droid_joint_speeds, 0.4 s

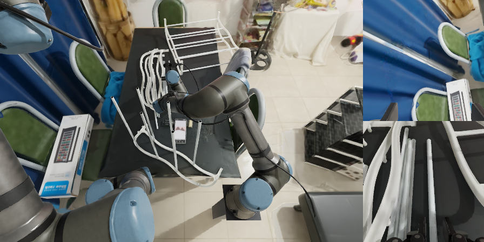R joints -51 -144 -80 -7 69 26, 812 59 25, 70 7 -71, 10 -100 -1, 24. L joints -69 -66 -68 -89 109 39, 349 386 742, 54 53 -65, 1 -78 -62, 88. Camera -117 -17 972, 52 0 -86, 0 -100 0

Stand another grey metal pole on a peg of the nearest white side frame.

[0.00, -0.03, 0.01, 0.02, 0.00, 0.00, 0.75, 0.00, 0.00, 0.00, 0.00, 0.00, 0.00, 0.00]
